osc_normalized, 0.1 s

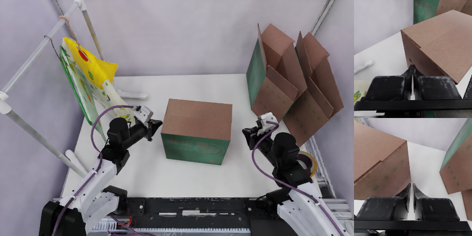R 262 -200 202, 88 41 -22, 42 -91 -2, 6. L 292 142 212, 71 -68 -16, -69 -72 1, 0. Camera -147 24 953, 53 5 -85, 3 -100 -5

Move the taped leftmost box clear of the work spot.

[-0.008, 0.055, 0.006, 0.000, -0.005, 0.041, 0.99, 0.000, 0.000, 0.000, 0.000, 0.000, 0.000, 1.00]
